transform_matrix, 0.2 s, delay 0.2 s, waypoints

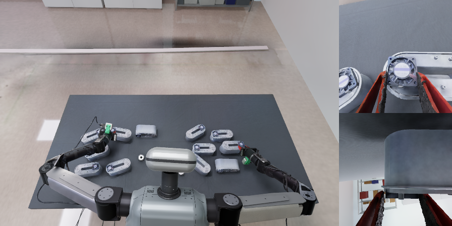R 451 -485 109, 77 20 -60, -16 98 12, 38. L 502 414 111, 78 -1 -63, -9 -99 -11, 39. Camera -129 7 1303, 57 1 -82, 5 -100 2
right matrix: -0.612 -0.159 0.775 0.451 -0.004 0.980 0.199 -0.485 -0.791 0.119 -0.600 0.109; gripper: 0.038
left matrix: 0.620 -0.095 0.779 0.502 -0.141 -0.990 -0.008 0.414 0.771 -0.105 -0.628 0.111; gripper: 0.039

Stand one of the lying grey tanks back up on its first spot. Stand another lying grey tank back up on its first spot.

right matrix: -0.590 -0.220 0.777 0.450 -0.095 0.974 0.205 -0.479 -0.802 0.047 -0.595 0.102; gripper: 0.000
left matrix: 0.623 -0.049 0.781 0.500 -0.069 -0.998 -0.007 0.419 0.779 -0.049 -0.625 0.100; gripper: 0.000
